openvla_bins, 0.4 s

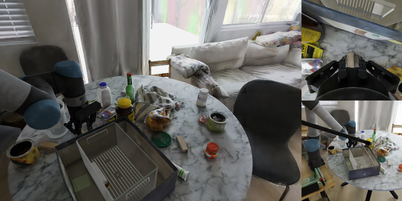R -278 131 703, -3 83 56, -58 44 -68, 36. Camera 557, 2 -82 -57

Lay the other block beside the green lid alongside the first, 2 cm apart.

129 128 128 128 129 128 109
